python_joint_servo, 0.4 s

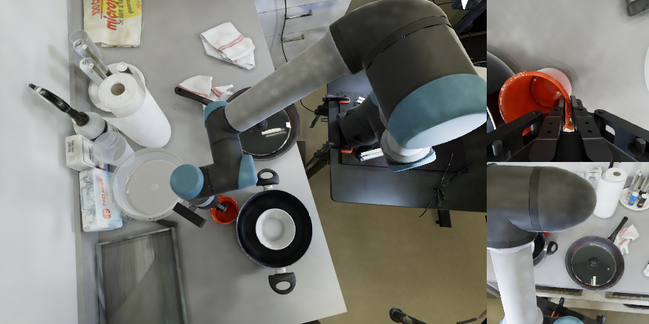R joints -181 -59 101 -126 -85 -46, 588 149 91, -9 9 -99, 70 -70 -13, 7. Camera 523 262 919, -7 -27 -96, -97 24 1
arm.servo_j([-3.153, -1.033, 1.759, -2.198, -1.483, -0.800])
arm.gripper.move(0.007)

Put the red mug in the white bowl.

arm.servo_j([-3.167, -1.173, 1.610, -1.915, -1.485, -0.815])
arm.gripper.move(0.000)
